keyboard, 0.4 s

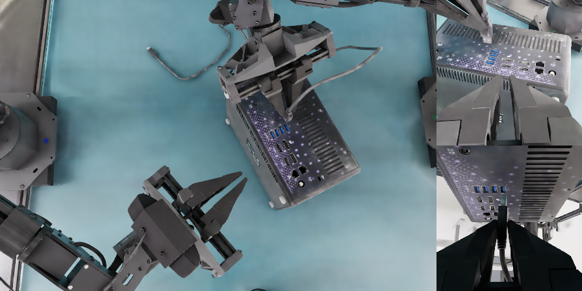R 81 535 164, 27 78 -56, 89 1 46, 7. L 9 520 57, 73 25 64, 66 -1 -75, 5. Camera 793, -3 98 20, 100 3 0

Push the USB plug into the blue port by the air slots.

R> d1 f1 s1 x7
